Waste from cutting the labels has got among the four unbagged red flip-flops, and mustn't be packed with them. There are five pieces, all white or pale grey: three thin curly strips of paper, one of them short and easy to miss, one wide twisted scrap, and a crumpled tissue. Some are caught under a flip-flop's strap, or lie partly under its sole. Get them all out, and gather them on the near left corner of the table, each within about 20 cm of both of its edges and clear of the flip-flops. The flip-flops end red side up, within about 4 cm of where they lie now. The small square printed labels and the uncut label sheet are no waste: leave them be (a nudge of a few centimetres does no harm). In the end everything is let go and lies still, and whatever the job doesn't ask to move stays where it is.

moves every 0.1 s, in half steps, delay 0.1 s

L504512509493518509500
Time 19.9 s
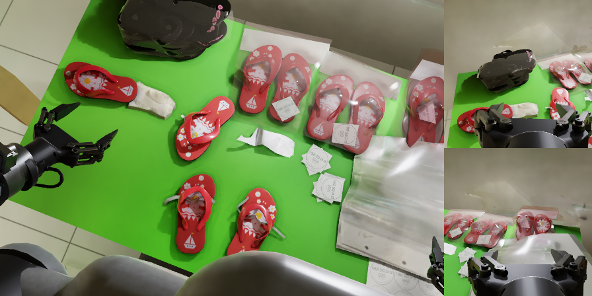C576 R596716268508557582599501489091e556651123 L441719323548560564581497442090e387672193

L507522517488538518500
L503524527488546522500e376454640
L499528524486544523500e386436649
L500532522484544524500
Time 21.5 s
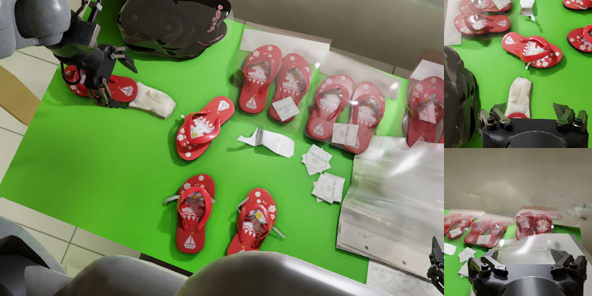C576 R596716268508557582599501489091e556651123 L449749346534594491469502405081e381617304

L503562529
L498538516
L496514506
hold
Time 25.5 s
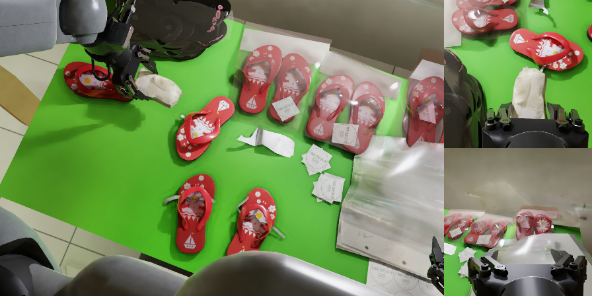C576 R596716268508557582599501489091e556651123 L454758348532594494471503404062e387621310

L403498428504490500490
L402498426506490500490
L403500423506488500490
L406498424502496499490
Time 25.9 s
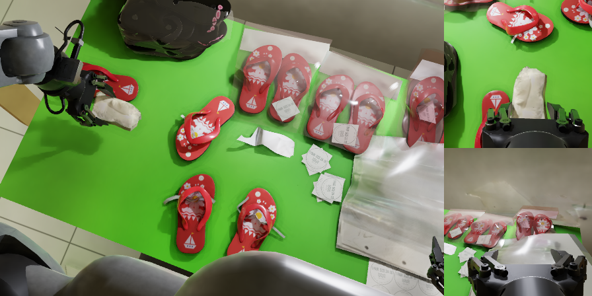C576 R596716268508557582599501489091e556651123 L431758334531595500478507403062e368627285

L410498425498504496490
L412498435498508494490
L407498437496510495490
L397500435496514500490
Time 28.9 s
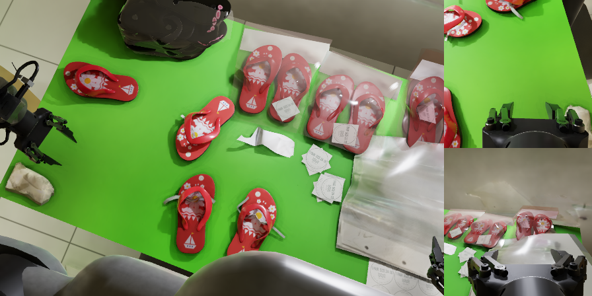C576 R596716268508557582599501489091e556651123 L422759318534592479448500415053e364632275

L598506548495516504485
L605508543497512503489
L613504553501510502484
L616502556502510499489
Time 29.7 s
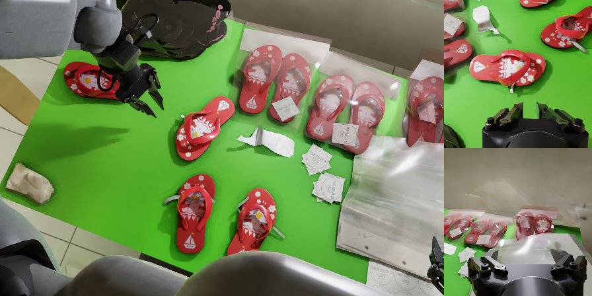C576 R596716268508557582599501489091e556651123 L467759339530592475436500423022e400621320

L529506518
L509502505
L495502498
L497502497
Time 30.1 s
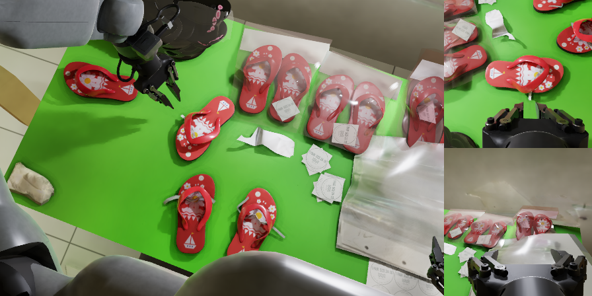C576 R596716268508557582599501489091e556651123 L471759342530592475436500423022e405622323

L498502496
L498502496
L498502496
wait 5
L507522495
L513544490
L512548488
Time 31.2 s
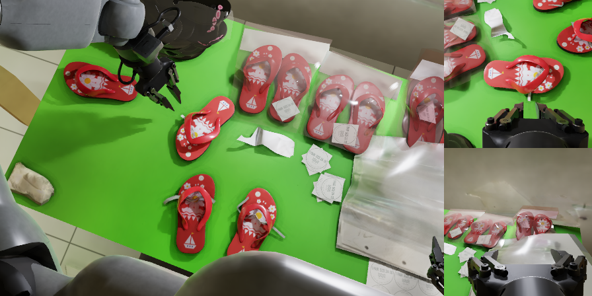C576 R596716268508557582599501489091e556651123 L472764340530592475436500423022e407624323

L510536494
L509528496
L509524496
L506516500
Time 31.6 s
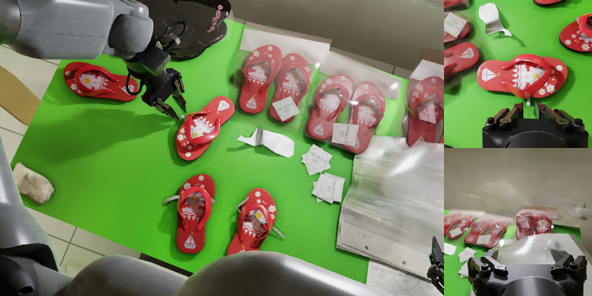C576 R596716268508557582599501489091e556651123 L474770338530592474436499423022e410628325

L503508503
L502502504500500500478
L502500504500500500478
L502500504500500500487
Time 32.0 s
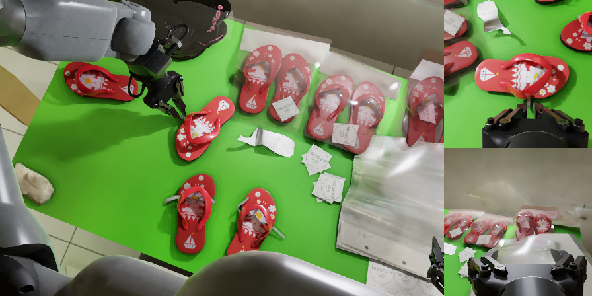C576 R596716268508557582599501489091e556651123 L474771338530592474436499423004e411629325

hold
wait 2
L488500518
L476500536
L466500553
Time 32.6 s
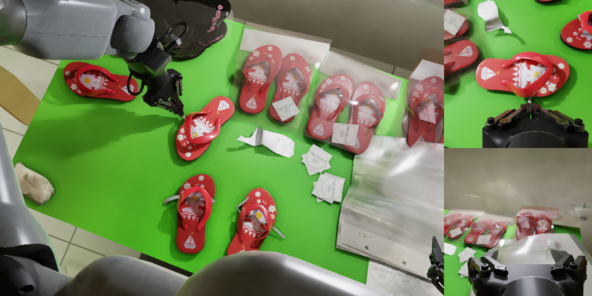C576 R596716268508557582599501489091e556651123 L473771341530592474435499424004e411630325

L463500557
L462496555
L466494549
L478494535
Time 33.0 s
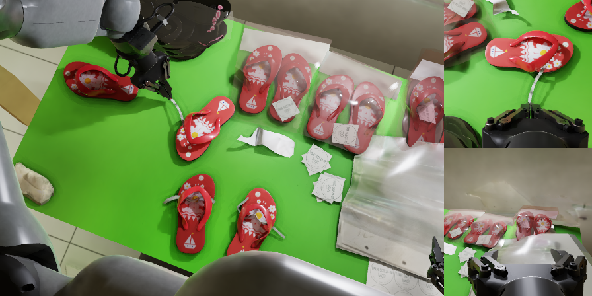C576 R596716268508557582599501489091e556651123 L466770351530592474436499423004e410630325

L490464517
L498434505
L502448506
L503482501
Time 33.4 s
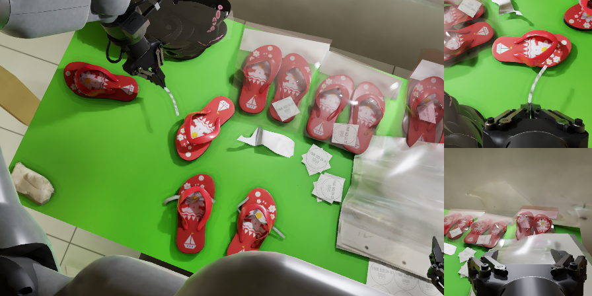C576 R596716268508557582599501489091e556651123 L465761354530592475436500423004e408627324

L498500494
hold
hold
hold
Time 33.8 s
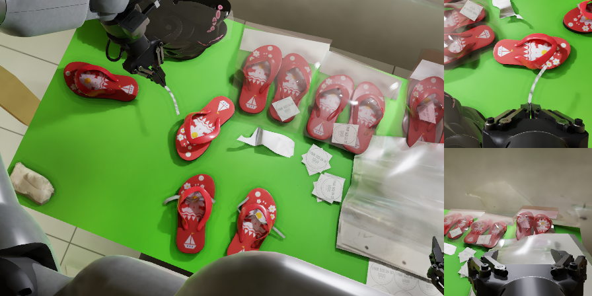C576 R596716268508557582599501489091e556651123 L465762353530592474436499423004e406625323

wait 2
L466500486500490500497
L434500471500480500497
L403502454500472500497
L400500446500472500497
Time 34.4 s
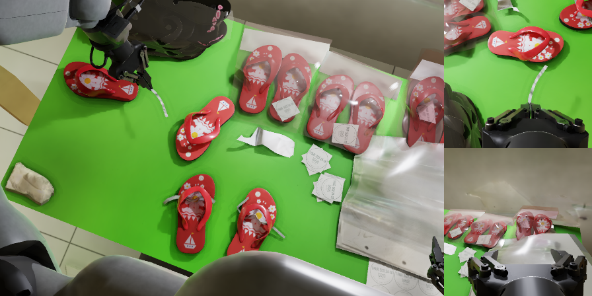C576 R596716268508557582599501489091e556651123 L453762349532592479446500416004e395624316

L395498444500470500497
L397498445499468498497
L397498445499470498497
L396500448499472498497
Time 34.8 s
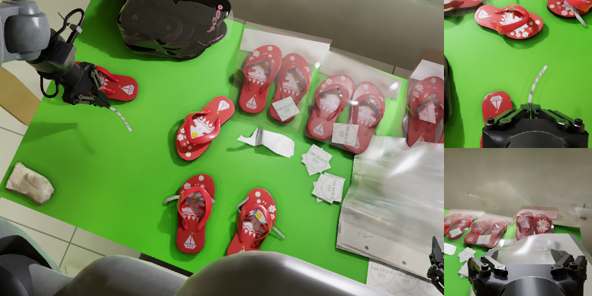C576 R596716268508557582599501489091e556651123 L430762338536592487466499406004e375625297

L397498450499472498497
L395498451500472500497
L398498453501474497497
L400498457501474497497
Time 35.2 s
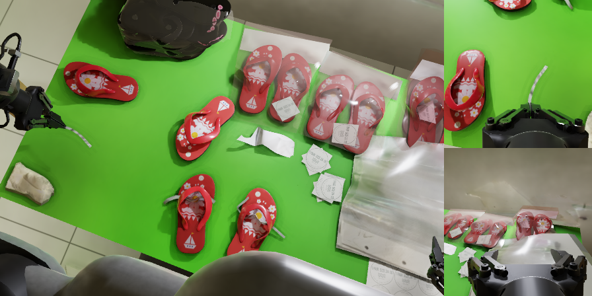C576 R596716268508557582599501489091e556651123 L407762326538592492484498401004e360632271

L404508466502474499497
L410518470504476498497
L435540475502488499497
L461554484e503492527
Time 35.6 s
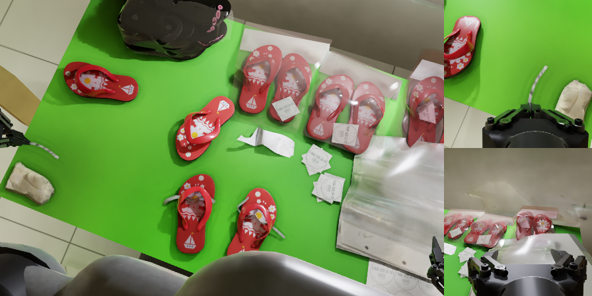C576 R596716268508557582599501489091e556651123 L390766319539592499498500400004e356641252

L485540495
L490526498
L496512502498500501514
L497504503500500500514
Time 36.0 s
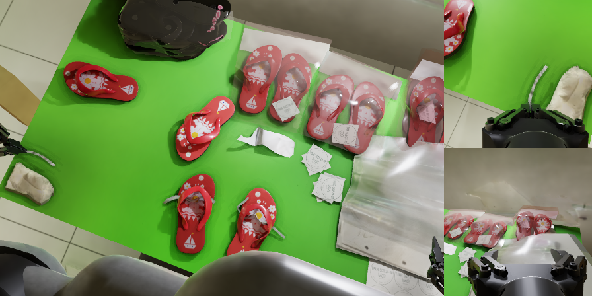C576 R596716268508557582599501489091e556651123 L389772319539592498498499400006e357640256

L497500503500500500511
hold
hold
hold
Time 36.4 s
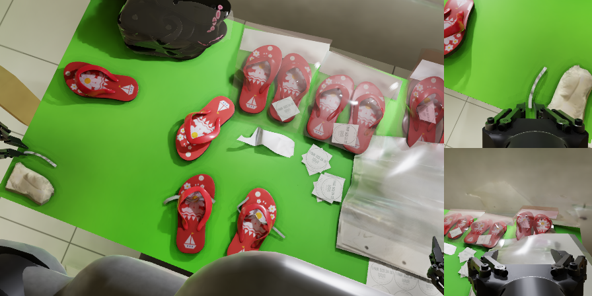C576 R596716268508557582599501489091e556651123 L389772319539592498498499400016e357640255

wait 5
L509462501502500499500
L518422501503500497500
L560410510505498491507
L593416515506498489507
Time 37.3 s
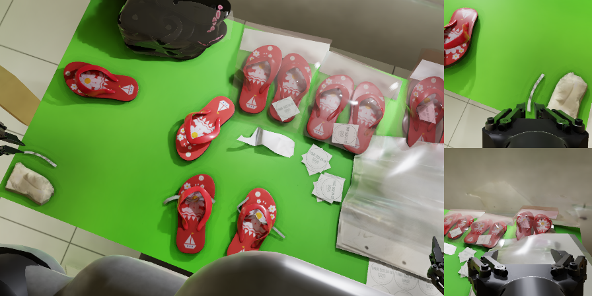C576 R596716268508557582599501489091e556651123 L392761320541591500500500400018e356641249

L624448518507502486509
L632480521508500488506
L636496519506500489509
L637498517505502487506
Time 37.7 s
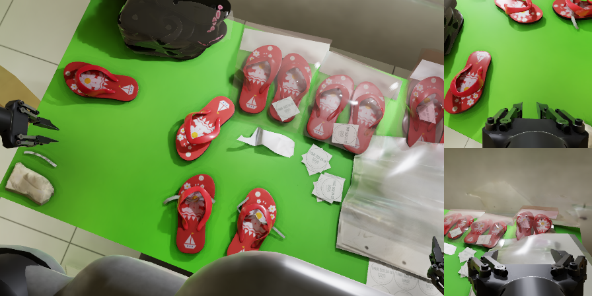C576 R596716268508557582599501489091e556651123 L418754324548587505501505400028e357640251

L634500514504502488508
L632500510504502490506
L632500506504504490509
L632502499503506492506
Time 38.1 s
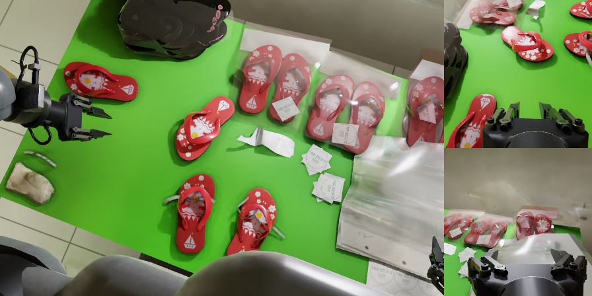C576 R596716268508557582599501489091e556651123 L446753329557582509503510400037e363633273

L622506492500514500508
L626510480498522501506
L632506484500522500509
L633504486500522500506
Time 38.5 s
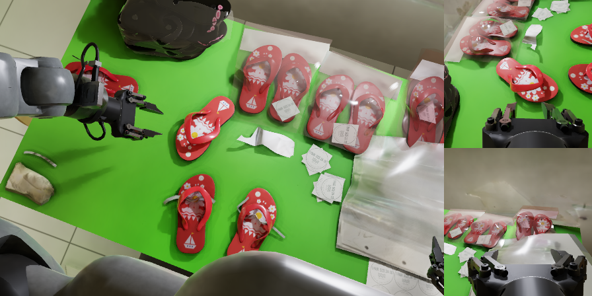C576 R596716268508557582599501489091e556651123 L472754329558581504492511401046e381620305

L635500485500522500512
L632502489502520499510
L629508492502518499507
L624518492503518501500
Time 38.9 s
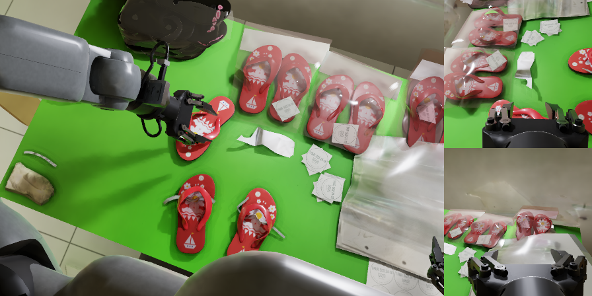C576 R596716268508557582599501489091e556651123 L499754326558581496477511403057e401622320

L597528499503510501500
L570536501
L529528503e525532509
L509510501e503516501
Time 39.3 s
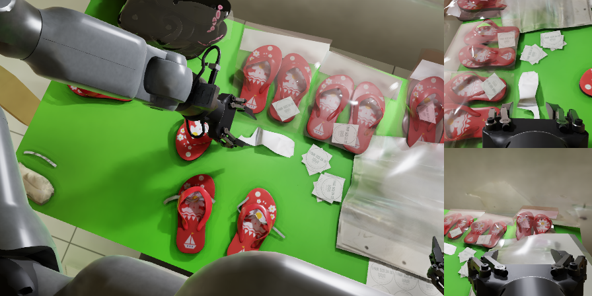C576 R596716268508557582599501489091e556651123 L514759326557582494473512405058e415627327

hold
hold
hold
L513522499
L527540497
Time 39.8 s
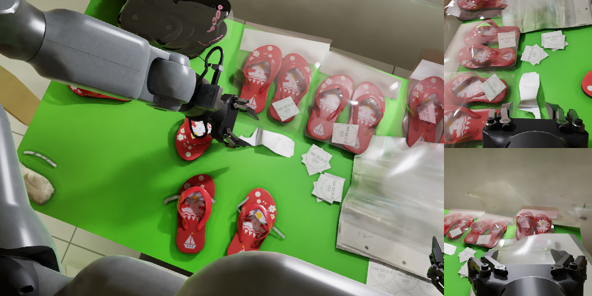C576 R596716268508557582599501489091e556651123 L514761326557582494473512404058e417630327

L529542497
L523532499500498500500
L518526501
L516522498
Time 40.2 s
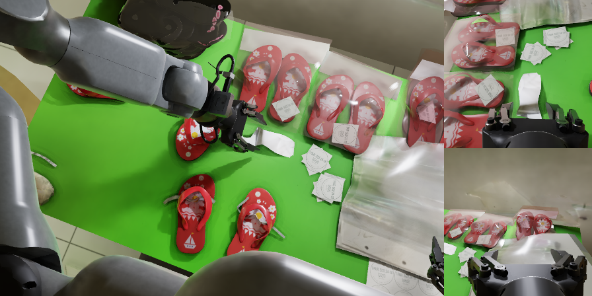C576 R596716268508557582599501489091e556651123 L520768326557582494473512404058e423635329

L511514500e528500506
L507508501e526492506
L500504504500500500460
L498500505500500500460
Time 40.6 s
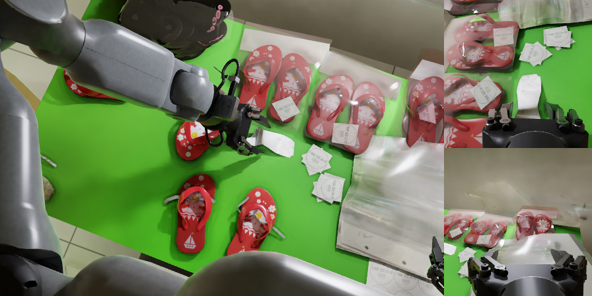C576 R596716268508557582599501489091e556651123 L521770325558582494474512404048e427636329

L498498501500500500460
L500500500500500500467
L500500500500500500467
L500500500500500500467
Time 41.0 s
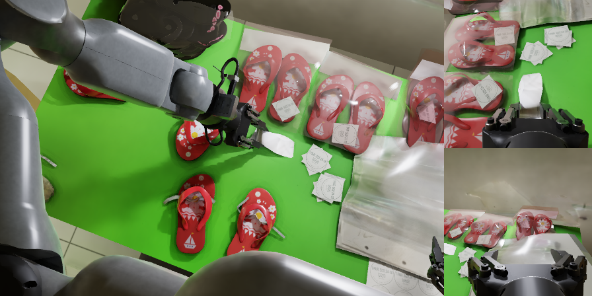C576 R596716268508557582599501489091e556651123 L521770326558582494474511404034e426635329

L488484498
L477470497
L463450494
L453440487
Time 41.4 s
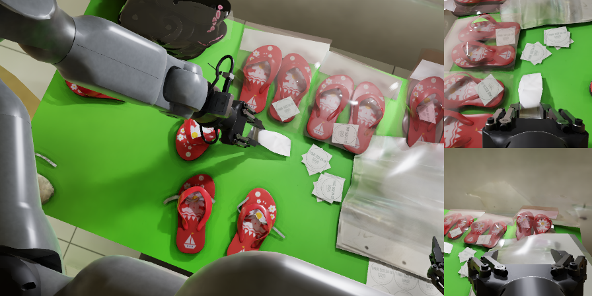C576 R596716268508557582599501489091e556651123 L517765325558582494474512404034e421631328

L455438486
L459444485
L476466490
L493488494
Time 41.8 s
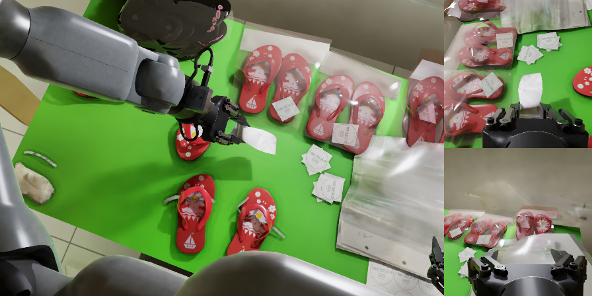C576 R596716268508557582599501489091e556651123 L509754324558581494474512404034e412623326

L500500496
hold
hold
L461500490505500502490
L424500484510500504490
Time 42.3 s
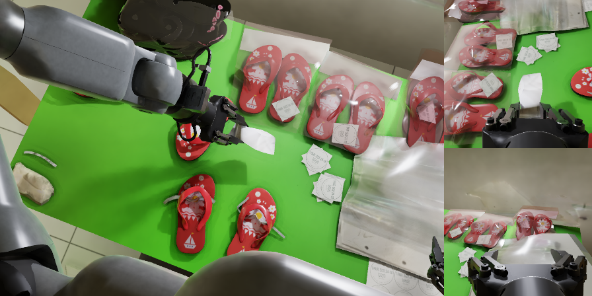C576 R596716268508557582599501489091e556651123 L507754324557582496473514405034e408621323

L393502473511498506490
L386500470513498505490
L378500466515498505490e395490431
L378500466515500505490e392494417
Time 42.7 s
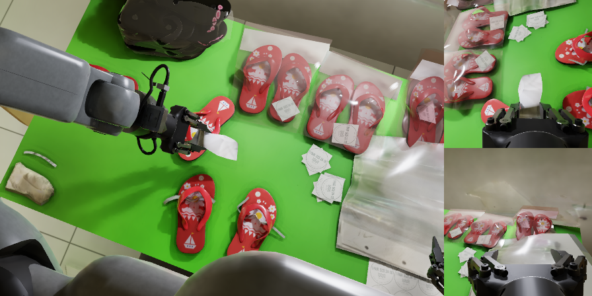C576 R596716268508557582599501489091e556651123 L483755319554584505473523407034e392618313

L381500469513498505490
L383500473515498505490
L383502473503506503490
L382504471488512503490e449472424
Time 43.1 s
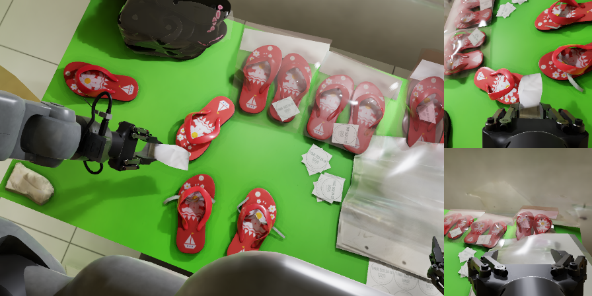C576 R596716268508557582599501489091e556651123 L459755312552585509470528409034e375615297

L372508488489514505490e486452467
L370510489489516505490
L365514487487518505490
L363516488487516505490
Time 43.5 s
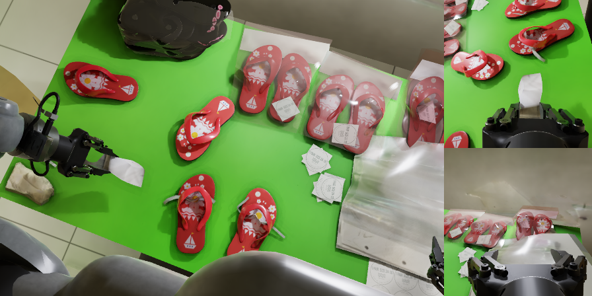C576 R596716268508557582599501489091e556651123 L435756307552585494458519412034e372609292

L372528488487514505490
L383536490489514505490
L420552496495508504490
L451560503
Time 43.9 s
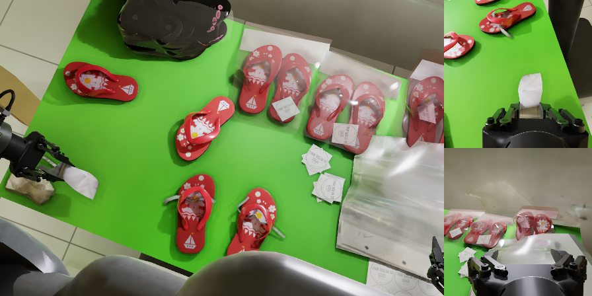C576 R596716268508557582599501489091e556651123 L413763304548586483449512415034e371612290

L484544502e462562455
L491528504e472546460
L501510508502498499515
L499502509500498500515
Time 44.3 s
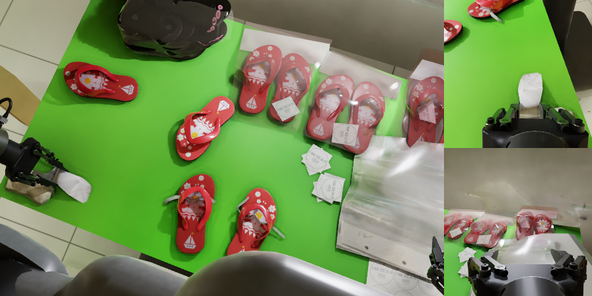C576 R596716268508557582599501489091e556651123 L411770304548586483449512415034e365621284

L499502503500500500514
L499502503500500500505
hold
hold
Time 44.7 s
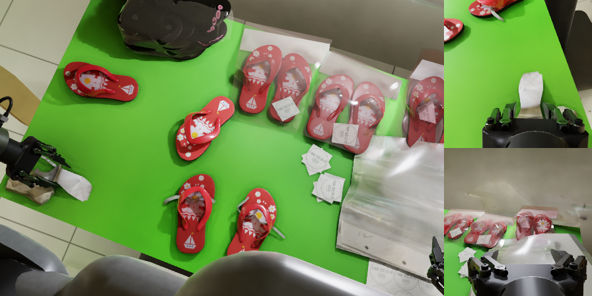C576 R596716268508557582599501489091e556651123 L411770304548586483449511415047e366619285

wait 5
L516468496499492503500
L532436493496486506500
L577444487488474512491
L614470483483458516491
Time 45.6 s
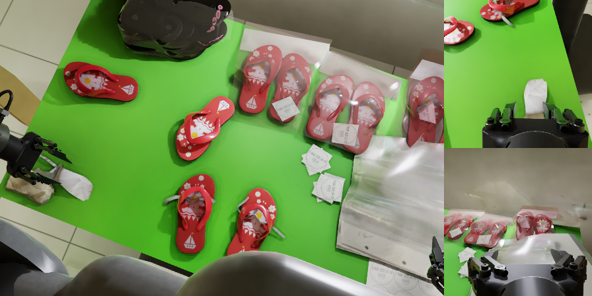C576 R596716268508557582599501489091e556651123 L417762305544589487461506408046e371612291

L633482477482458514487
L625490478486462512492
L604494474493456509491e466554466
L587494470500450506494e456562447
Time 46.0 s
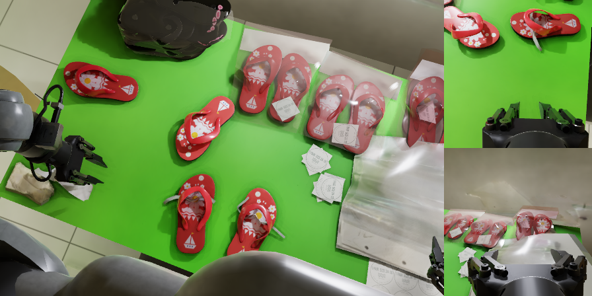C576 R596716268508557582599501489091e556651123 L439761302537592492493494400033e370615290

L578494463504450505489
L577492461504450505491
L576494460502450506494
L575498456501454508500e570522612
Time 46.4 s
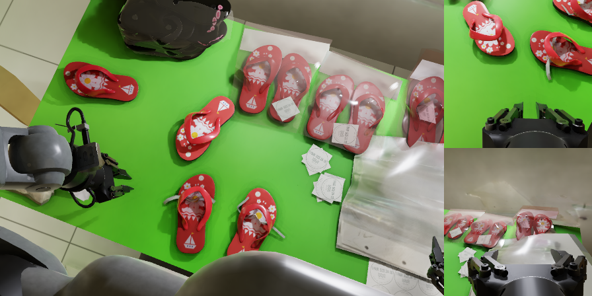C576 R596716268508557582599501489091e556651123 L452760299532594511533500406022e368626288

L575504451499478503500
L573506461
L541504483
L514500492
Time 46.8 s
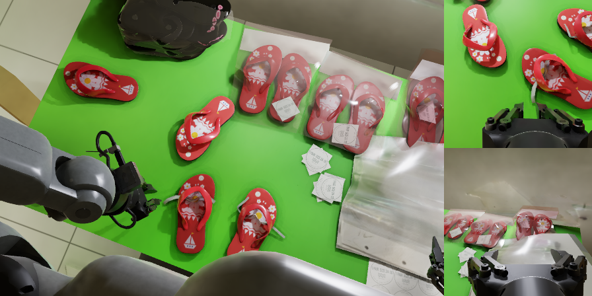C576 R596716268508557582599501489091e556651123 L465761292530595513542499409022e380630304

hold
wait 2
L507520501500502500500
L512542504500504500500
L510544509
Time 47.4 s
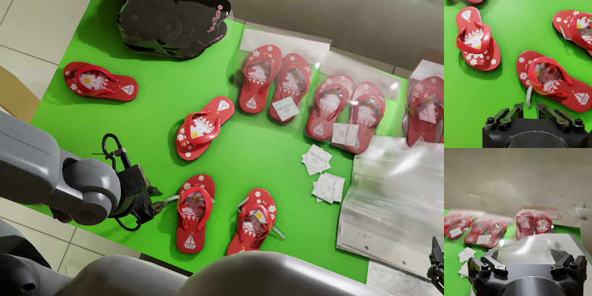C576 R596716268508557582599501489091e556651123 L467765292530594513541499409022e384632308

L508536508501504502500
L507526506e542508533
L507524506e544504532
L502516506
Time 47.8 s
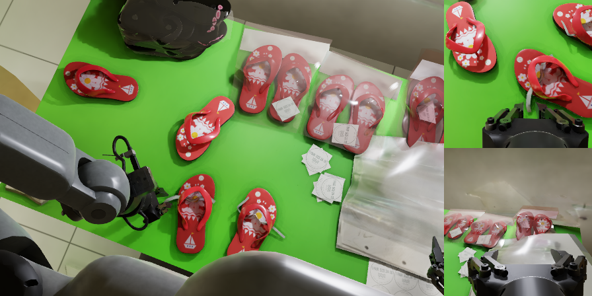C576 R596716268508557582599501489091e556651123 L468771292530595512539499408022e391636314

L500510504
L498504501500500500478
L501500502500500500478e512494508
L501500502500500500487e512494508
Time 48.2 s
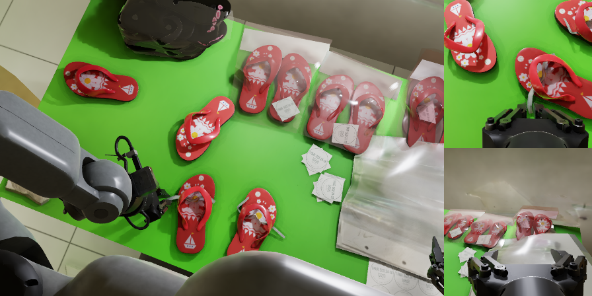C576 R596716268508557582599501489091e556651123 L468772293530595512540499408006e393636315

L502500504500500500495
L499500503500500500495
L501500502500500500495
L481500506
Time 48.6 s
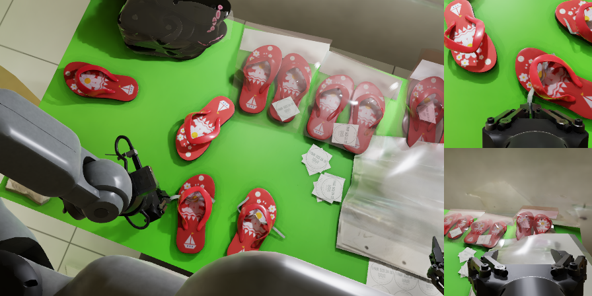C576 R596716268508557582599501489091e556651123 L468772293530595512540499408006e393635315

L459500511
L443500515
L442498516
L440500516
